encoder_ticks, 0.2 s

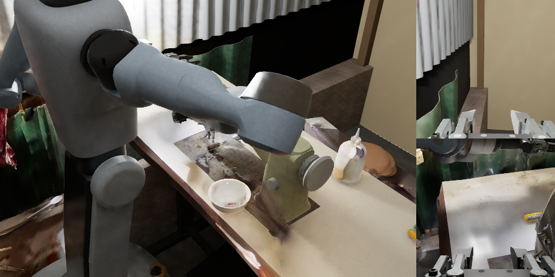R joints -129 -14 62 140 56 -8 -7, 252 -30 166, 19 77 -61, 97 -23 0, 43. L joints 81 -62 -24 -117 -28 11 -21, 514 286 134, 98 7 -21, 7 -100 0, 42. Camera -339 -950 909, 48 64 -60, 80 -59 0
578,1887,2757,3636,2685,1951,1972,43,2971,1338,1770,714,1734,2173,1805,42

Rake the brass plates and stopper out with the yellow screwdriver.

480,1631,2888,3660,2903,1904,2241,42,2971,1338,1770,714,1734,2172,1805,42
